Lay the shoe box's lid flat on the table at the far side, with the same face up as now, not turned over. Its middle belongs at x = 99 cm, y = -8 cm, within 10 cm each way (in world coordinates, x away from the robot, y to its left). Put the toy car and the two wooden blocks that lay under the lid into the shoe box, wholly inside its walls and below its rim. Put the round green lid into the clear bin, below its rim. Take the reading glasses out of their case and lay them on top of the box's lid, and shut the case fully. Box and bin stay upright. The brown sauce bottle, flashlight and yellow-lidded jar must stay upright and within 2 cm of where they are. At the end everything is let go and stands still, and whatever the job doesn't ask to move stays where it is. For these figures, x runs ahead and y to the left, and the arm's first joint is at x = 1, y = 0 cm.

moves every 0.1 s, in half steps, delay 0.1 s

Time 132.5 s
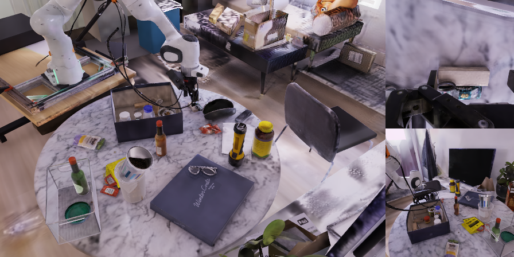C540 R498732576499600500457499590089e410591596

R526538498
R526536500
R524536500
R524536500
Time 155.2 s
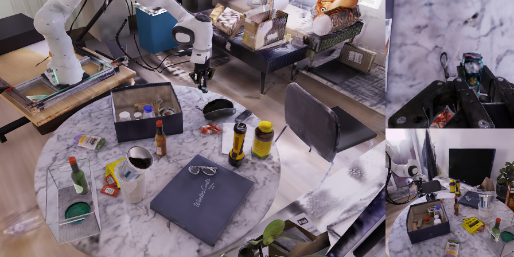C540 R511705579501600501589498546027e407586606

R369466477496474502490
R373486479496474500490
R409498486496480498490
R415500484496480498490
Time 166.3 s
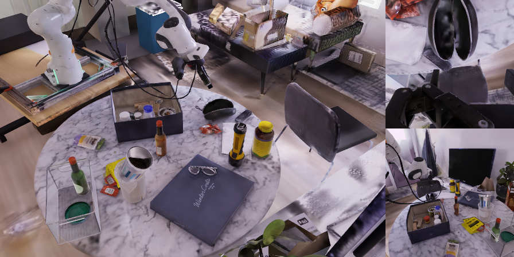C540 R524695564549587508483500599085e400580590

R587550490503488490500
R579550489503490492500
R559558488502492494500
R541560489502494496500
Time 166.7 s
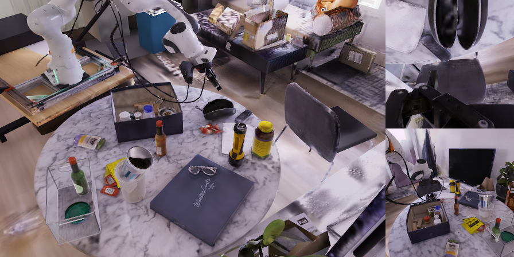C540 R534698564552585511478501598088e405587587

R527562488
R519558487
R517552487
R515548487
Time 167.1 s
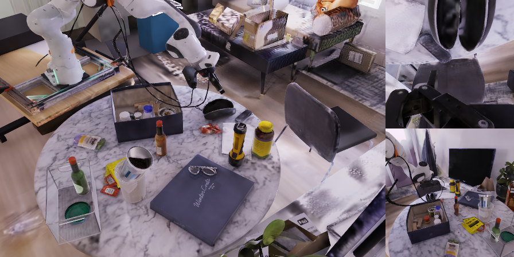C540 R536703564552584513476500597088e407592586

R515546489
R515546489
R513544489
R511540487
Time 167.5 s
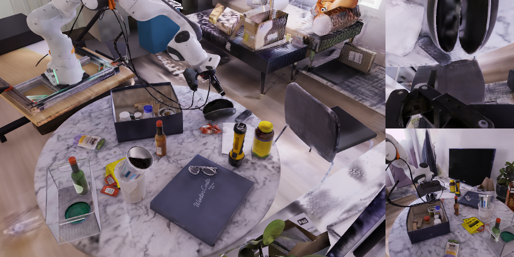C540 R537705565552584513476500597088e408594585

R509536487
R509532487
R509528487
R509528487
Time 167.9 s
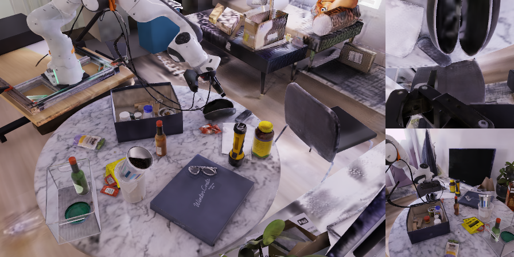C540 R537706564552584513476499597088e409596585

R507528486
R507528488
R505520490
R504510496
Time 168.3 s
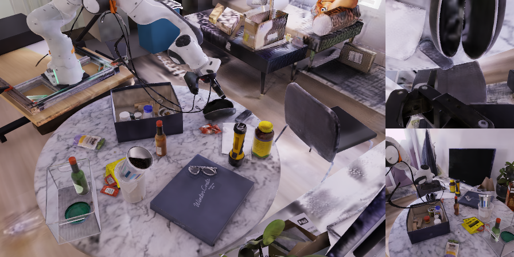C540 R538710563552584513476500597088e410598584

hold
R502494502
R500494502
R498496502
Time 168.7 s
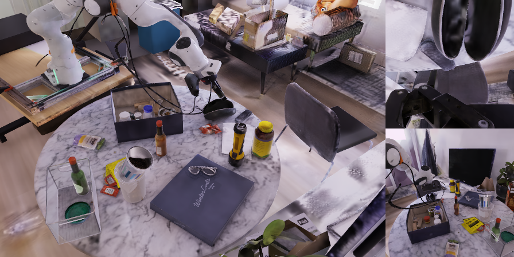C540 R539710563553584513476500597088e410599584

R494498502
R494498502
R494498502
R494498502
R494498502
R494498502
R512516505
R529532510500498504500
R547550515
R563564514498498506500
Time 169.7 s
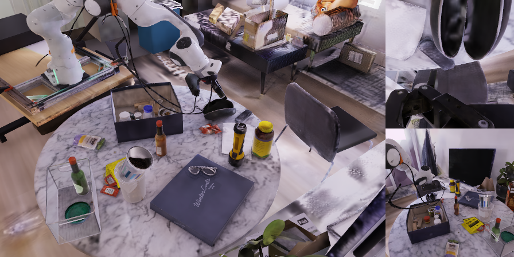C540 R540711564553584514475500597088e412602585

R569574513497500508500
R572578509498500506500
R568576507
R560572502
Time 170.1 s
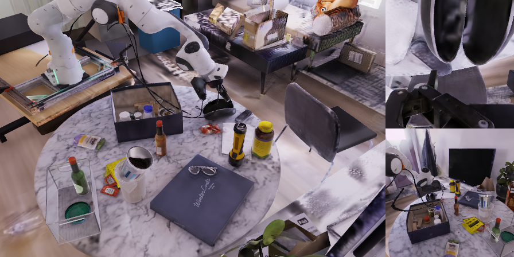C540 R548720567550585514474499597088e416613587

R550570498
R542568497
R521558493
R503550492
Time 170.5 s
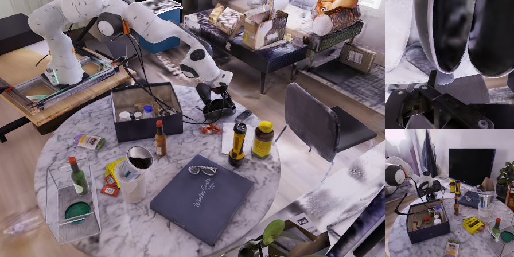C540 R552729567550585514474499597088e418624588

R499534492
R496524494
R496524494498502504477
R496524494498502504477
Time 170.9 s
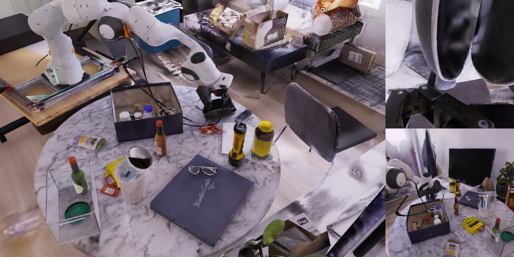C540 R552729567551585514474499597085e418627588

R494526494498502504481
R490532493498502506492
R490530493
R496518496
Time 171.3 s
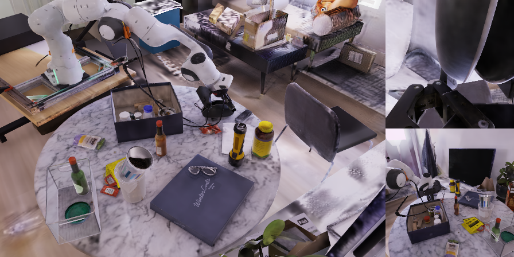C540 R551732566550586514474500597066e418628588

R502504498
R508494501
R510490503
R508492503
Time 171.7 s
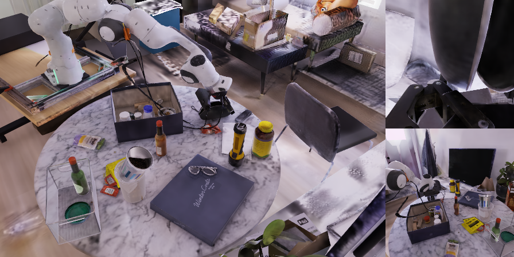C540 R551733566549586513475500597066e418630589

R504496502
R500500502500500500523
R498502500500500500523
R498502500500500500519
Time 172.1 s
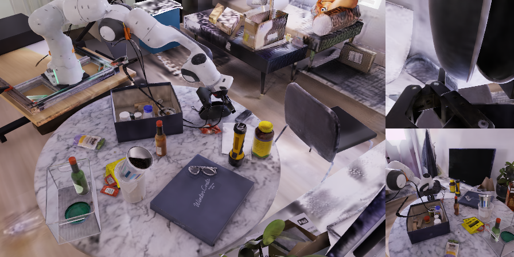C540 R552733566549586513475500597079e418630589

R500502500500500500509
R500500500
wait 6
R484500495497500508500
R467500492495500518500
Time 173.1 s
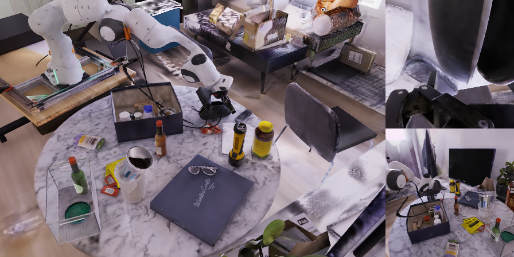C540 R551733566549586513475500597089e419630589

R445500486492500532500
R433494485491500539500
R443486490494502534500
R444484492494502530500
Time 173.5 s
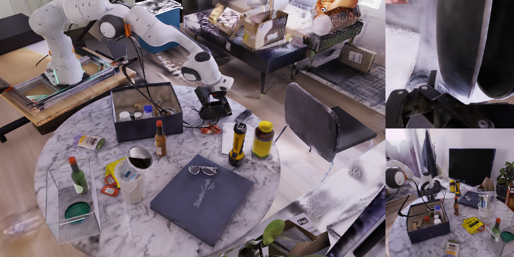C540 R545734564535593509475501597089e419628591

R446488492494502528500
R446494494494500528500
R450494495496500526500
R464492499499500518500
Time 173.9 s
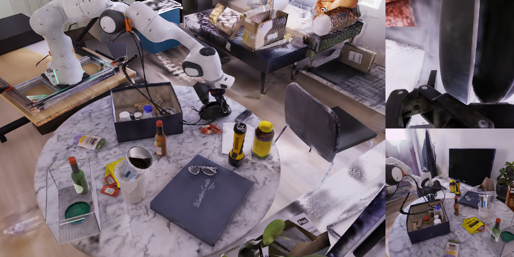C540 R538734562523597505475501597089e419626592

R470490500499500514500
R472492500499500512500
R472492500499500514500
R472492502499500514500
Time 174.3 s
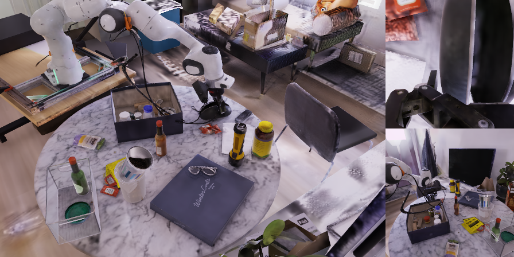C540 R535734561517599504475501597089e419625593

R472490502499500514500
R478490502499500512500
R484492503499500508500
R490492505
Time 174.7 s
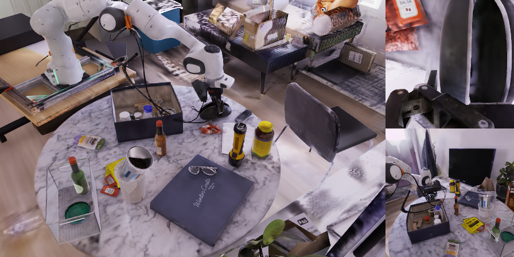C540 R533734560511599502475501597089e419625593

R492494505
R491494507
R492494505502500502460
R492494505502500502460
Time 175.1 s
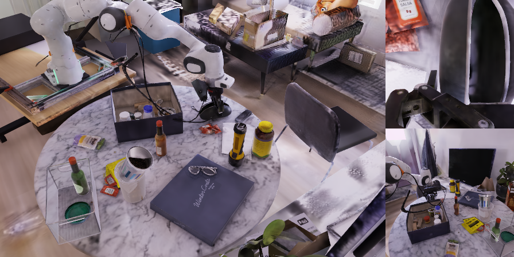C540 R532734561511599502475501597084e419625593

R494494504502500502460
R494498504502500502460
R494500504502500502460
R496502502500500500460
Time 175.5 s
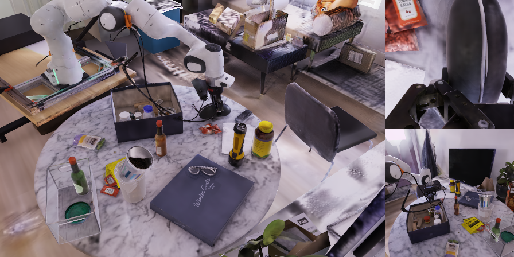C540 R532733561510599503475500597062e419624593

R496500502500500500460
R496500502500500500460
hold
hold
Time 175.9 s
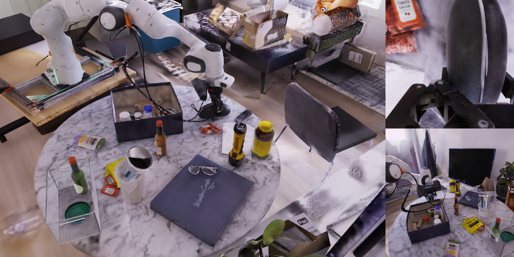C540 R531733561509600503475500597062e419624593

hold
hold
hold
R504502500
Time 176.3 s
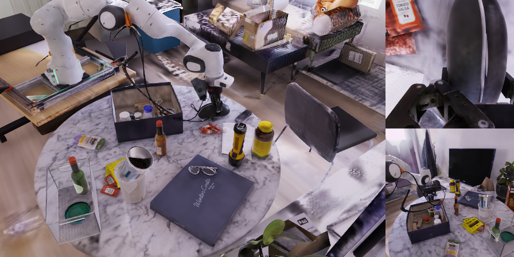C540 R531733561509600503475500597062e419623593

R504502498
R504500498
R504500498
R504502500
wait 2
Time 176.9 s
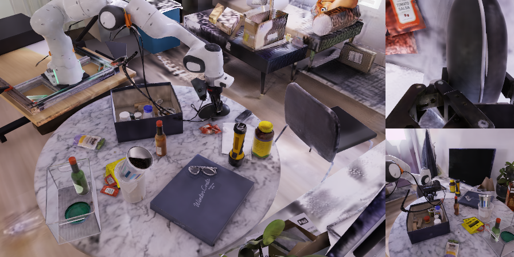C540 R531733561510600502475500597062e419622593

R490492495500506500490
R480482493500514500490
R457482485500528500490
R435482481502540500490
R421484480502546502490
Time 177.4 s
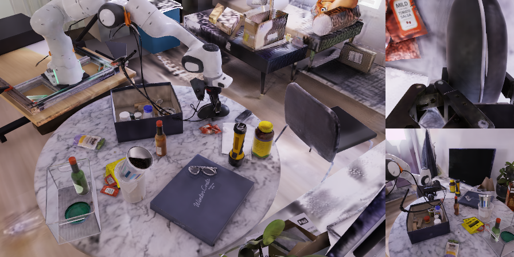C540 R529732559511599500485501599062e419618594

R417484484504546502490
R430484491504538502490
R438484496504532500490
R450486499504528500490
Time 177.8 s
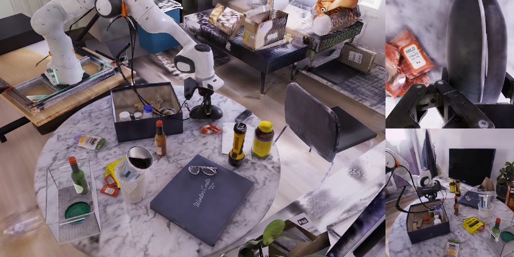C540 R519732556510599498504501600062e417609595

R456488499504526500490
R464488497504522500490
R472488498502520498490
R480494499502516498490
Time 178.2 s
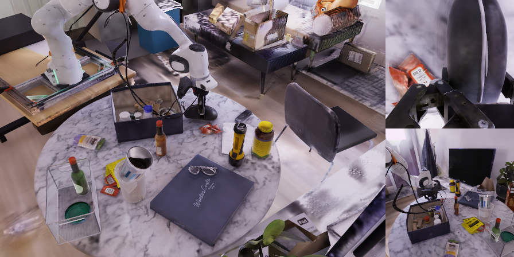C540 R514732554509600498514501599062e416605596

R486500501502514498490
R488504503504512498490
R492504501504510498490
R496500502502508498490
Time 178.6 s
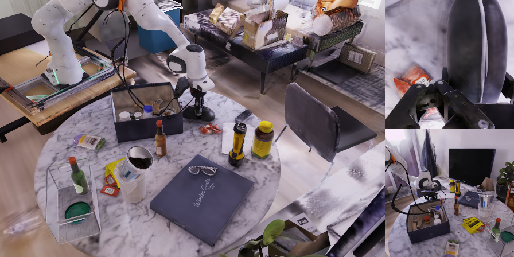C540 R512733554510599497518501598062e415603597

R498500502502506498490
R498500502502506500521
R498500502502506500521
R498500502502504500521
